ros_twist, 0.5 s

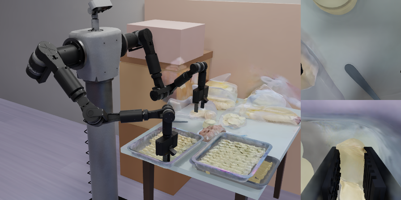R 564 -137 34, 0 0 -100, -6 -100 0, 17. L 473 420 122, -3 -1 -100, -3 -100 1, 80. Camera 1325 -1425 912, -52 78 -34, 83 56 0

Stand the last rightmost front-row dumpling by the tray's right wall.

right_twist: {linear: {x: -0.001, y: -0.005, z: -0.009}, angular: {x: 0.00, y: 0.00, z: 0.00}}
right_gripper: {position: 0.014}
left_twist: {linear: {x: 0.000, y: 0.000, z: 0.000}, angular: {x: 0.00, y: 0.00, z: 0.00}}
left_gripper: {position: 0.080}
